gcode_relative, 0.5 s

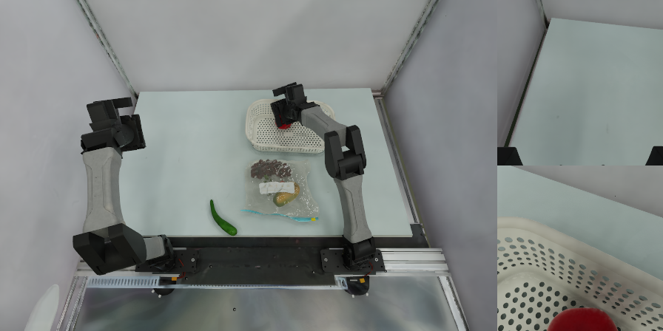R 570 -114 37, 64 30 -71, 42 -91 0, 60. L 317 382 246, 70 10 -71, 14 -99 0, 38. Camera -177 1 955, 50 3 -87, 0 -100 -3

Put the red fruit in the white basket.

T1 G91 G1 X0.4 Y-0.3 Z-0.2 A-0.1 B-0.2 C-0.2 S74.0
T2 G91 G1 X0.0 Y0.0 Z0.0 A0.0 B0.0 C0.0 S38.0
